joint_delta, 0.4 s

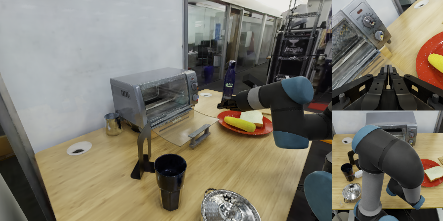R joints -218 -78 151 -222 -67 21, 496 -96 136, 86 -18 -47, -43 -75 -50, 1. Camera 165 494 401, 70 -59 -41, -65 -76 -2

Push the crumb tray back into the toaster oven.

R641572409503488265499
